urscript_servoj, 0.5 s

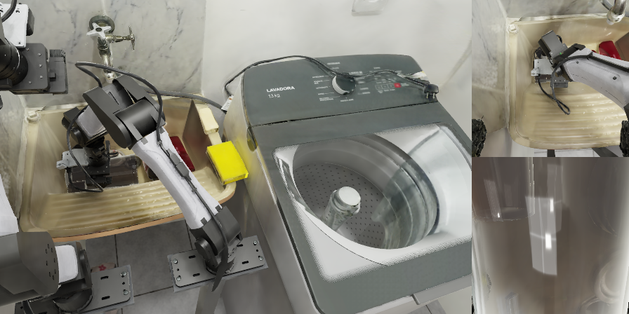R joints 32 150 96 -26 2 -56, 413 100 48, 16 4 -99, 99 -6 16, 93. L joints 3 67 94 -81 5 5, 249 144 530, 58 -5 -81, -8 -100 0, 94. Camera -249 1 921, 57 -29 -77, -29 -95 14
servoj([0.5537, 2.6216, 1.6743, -0.4611, 0.0429, -0.9705]) # right
rq_move(4) # right
servoj([0.0490, 1.1642, 1.6387, -1.4200, 0.0788, 0.0908]) # left
rq_move(0) # left

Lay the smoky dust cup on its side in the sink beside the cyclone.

servoj([0.5723, 2.1437, 1.3033, -0.4461, 0.0927, -0.7626]) # right
rq_move(0) # right
